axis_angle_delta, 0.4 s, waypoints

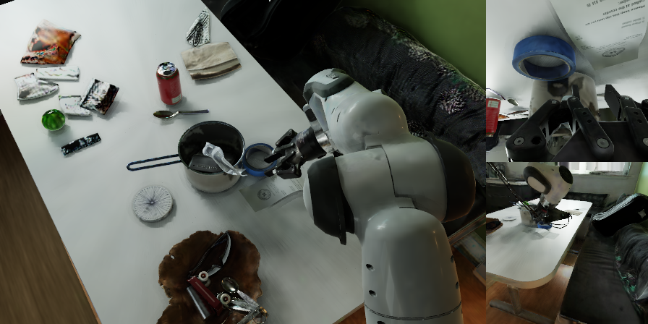R 675 62 74, 10 72 -69, -99 16 2, 40. Camera -25 231 1106, 57 -8 -82, -15 -99 0

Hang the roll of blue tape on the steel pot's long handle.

position: 0.8 0.1 0.4; rotation: 0.74 -0.67 0.07 2.0; gripper: 4.0
